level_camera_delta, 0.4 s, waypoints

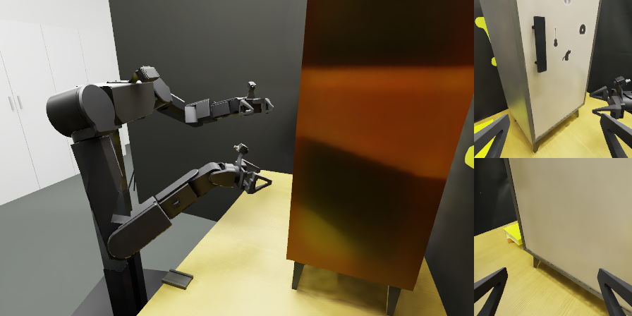R 87 358 802, 95 17 27, 27 0 -96, 99. L 106 182 1101, 49 1 -87, -87 0 -49, 99. Base. Camera 653, 0 34 94, 100 0 0

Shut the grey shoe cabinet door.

done
